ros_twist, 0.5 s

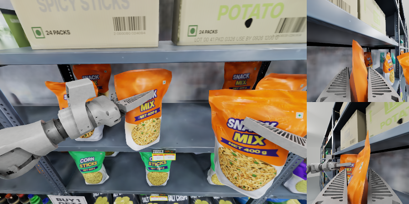R 297 -213 236, 61 77 20, 79 -61 -5, 60. L 437 56 246, 64 -76 8, -77 -64 -2, 54. Base. Camera 57 24 420, 87 0 -50, -1 -100 -2

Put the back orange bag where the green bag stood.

right_twist: {linear: {x: -0.001, y: 0.000, z: 0.005}, angular: {x: 0.11, y: -0.03, z: -0.04}}
right_gripper: {position: 0.056}
left_twist: {linear: {x: -0.144, y: 0.126, z: -0.007}, angular: {x: 0.01, y: 0.02, z: -0.25}}
left_gripper: {position: 0.047}
cmd_vel: {linear: {x: 0.000, y: 0.000}, angular: {z: 0.000}}
